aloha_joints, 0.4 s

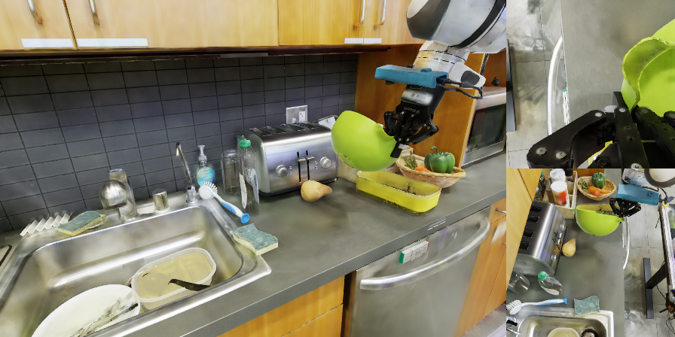R joints -29 -37 22 -159 38 126 62, 376 13 208, 16 27 -95, 98 -11 14, 5. Camera -4 573 403, 85 -41 -34, -45 -89 -6
[-0.502, -0.642, 0.388, -2.769, 0.659, 2.200, 1.085, 0.06]

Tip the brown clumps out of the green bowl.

[-0.525, -0.654, 0.750, -2.726, 0.514, 2.277, 1.502, 0.00]
